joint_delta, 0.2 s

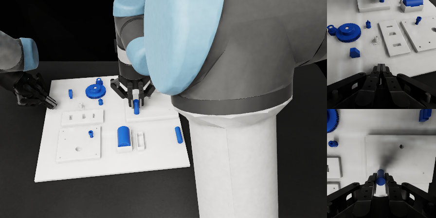R joints -165 -63 100 -128 -90 10, 555 34 65, 1 0 -100, 8 -100 0, 15. L joints -174 -51 94 -116 -132 114, 599 287 28, -13 -69 -71, -98 18 0, 1. Camera -119 4 697, 71 -5 -70, -6 -100 1

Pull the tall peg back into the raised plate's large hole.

R500502501497500500485 L500500500501500500499
